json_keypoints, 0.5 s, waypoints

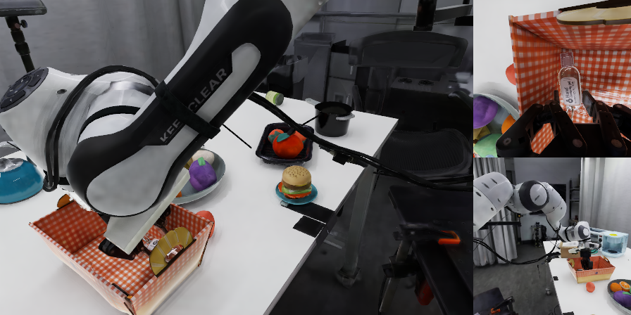R 675 -13 39, -18 -31 -93, 44 82 -36, 42. Camera 464 398 458, 12 -86 -49, -99 -13 -3
{"arm": {"points": [696.7, 24.3, 150.8, 661.3, -38.7, 50.2, 688.4, 11.9, 27.8]}}

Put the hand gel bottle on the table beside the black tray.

{"arm": {"points": [699.9, 20.0, 139.0, 667.1, -42.7, 37.3, 694.3, 8.7, 15.7]}}
